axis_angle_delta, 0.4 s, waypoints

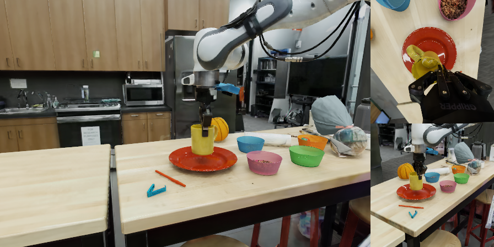R 529 129 128, 0 0 -100, -85 52 0, 8. Camera -53 635 337, 79 -57 -22, -59 -81 -1

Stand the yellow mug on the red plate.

position: -0.1 -0.1 -3.6; rotation: 0.46 0.79 -0.41 0.2; gripper: 0.1
